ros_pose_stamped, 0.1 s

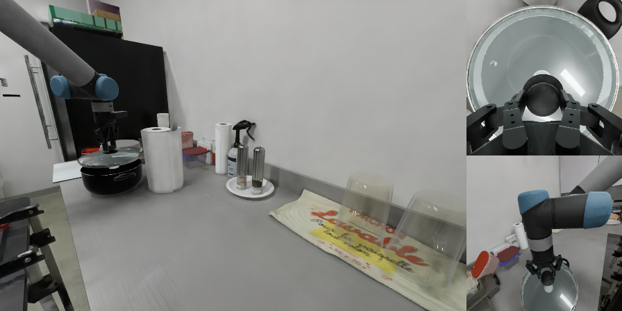R 466 385 194, 0 0 -100, -71 -70 0, 43. Camera 281 -599 438, 67 68 -31, 72 -70 3
pose: {position: {x: 0.4655, y: 0.3847, z: 0.1941}, orientation: {x: 0.923, y: -0.386, z: -0.002, w: 0.002}}
gripper: {position: 0.0430}

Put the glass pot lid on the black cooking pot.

pose: {position: {x: 0.4665, y: 0.3851, z: 0.1875}, orientation: {x: 0.923, y: -0.386, z: 0.013, w: 0.010}}
gripper: {position: 0.0031}
